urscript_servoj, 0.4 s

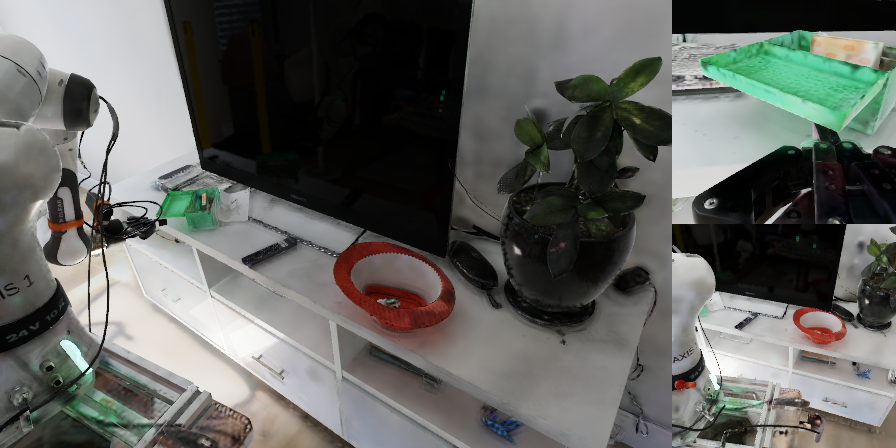R joints 38 75 20 -93 -118 89 -21, 510 380 37, 92 -33 -21, -34 -94 1, 0. Camera -173 -640 685, 72 44 -54, 48 -88 -8
servoj([0.6642, 1.3054, 0.3576, -1.6263, -2.0664, 1.5483, -0.3598])
rq_move(254)

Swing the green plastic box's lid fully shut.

servoj([0.6155, 1.1694, 0.3805, -1.6946, -2.0279, 1.6348, -0.4569])
rq_move(255)
